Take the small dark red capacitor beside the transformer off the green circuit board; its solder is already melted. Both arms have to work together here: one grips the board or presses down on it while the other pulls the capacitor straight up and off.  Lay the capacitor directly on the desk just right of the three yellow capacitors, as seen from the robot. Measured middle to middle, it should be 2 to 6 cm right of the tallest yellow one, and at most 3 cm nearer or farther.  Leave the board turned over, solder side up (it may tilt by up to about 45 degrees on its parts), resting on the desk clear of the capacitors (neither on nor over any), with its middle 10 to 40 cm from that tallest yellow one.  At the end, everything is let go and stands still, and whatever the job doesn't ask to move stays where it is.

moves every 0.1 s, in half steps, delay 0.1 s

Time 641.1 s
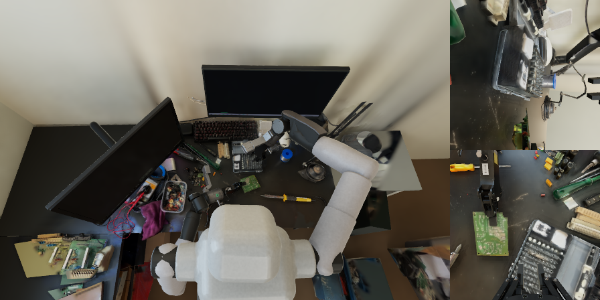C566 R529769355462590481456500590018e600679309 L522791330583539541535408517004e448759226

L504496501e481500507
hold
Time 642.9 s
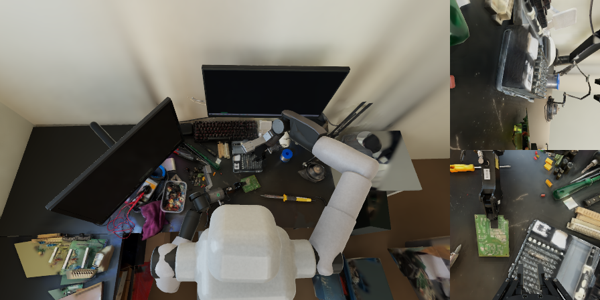C566 R529769355462590481456500590018e600678309 L523793331583538541534408517004e444759228

hold
hold
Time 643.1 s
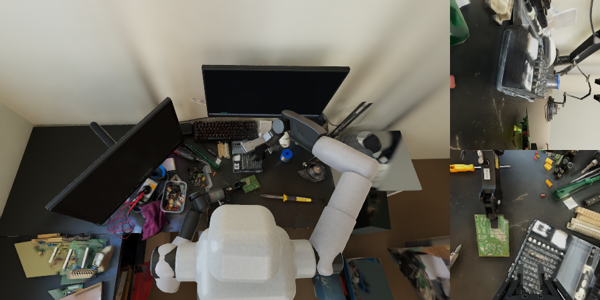C566 R529769355462590481456500590018e600678309 L523793331583538541534408517004e444759228

L500502500500500500518
L500502500500500500517
L500502500500500500514
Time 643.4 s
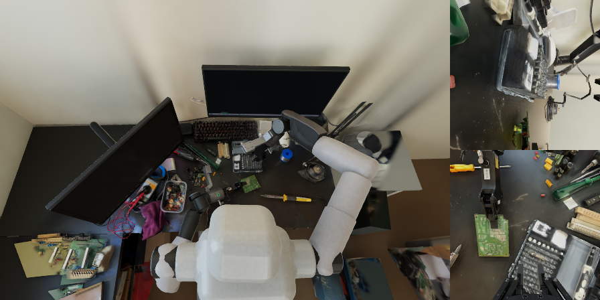C566 R529769355462590481456500590018e600678309 L523793331583538541534408517018e444759228

hold
hold
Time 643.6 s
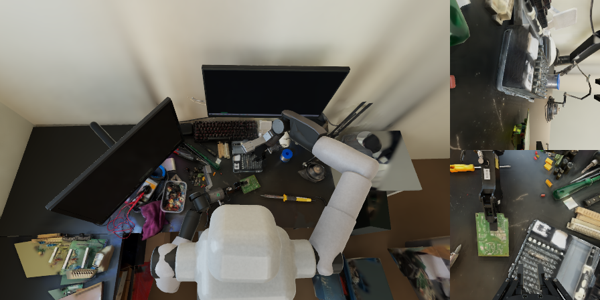C566 R529769355462590481456500590018e600678309 L523793331583538541534408517020e444759228

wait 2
L489500494
L475500489
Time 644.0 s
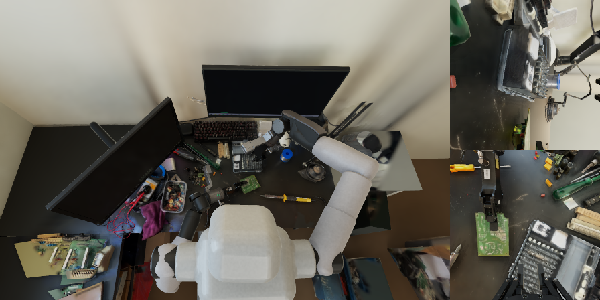C566 R529769355462590481456500590018e600678309 L522793331583538541534407517020e443759227

L462500483
L458500480
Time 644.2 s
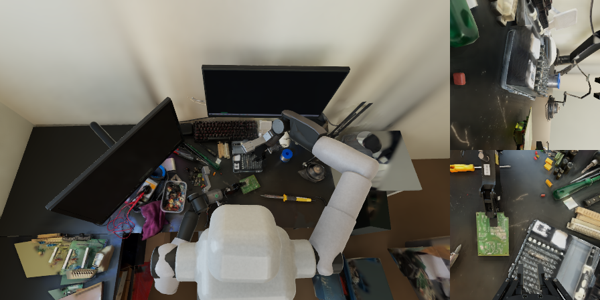C566 R529769355462590481456500590018e600678309 L519793329583538541534407517020e441758226

L457500478
L455500478
